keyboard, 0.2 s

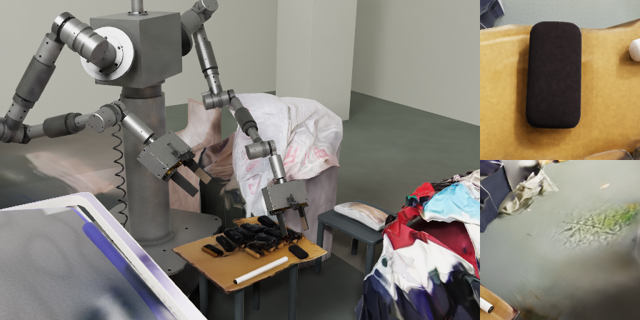R -108 561 1352, 74 61 -26, -35 2 -94, 78. L 188 867 1689, 26 84 -49, -87 -2 -49, 78. Camera 1291, 0 34 94, 100 0 0

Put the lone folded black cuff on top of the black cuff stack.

L> d2 f13 w1 i1
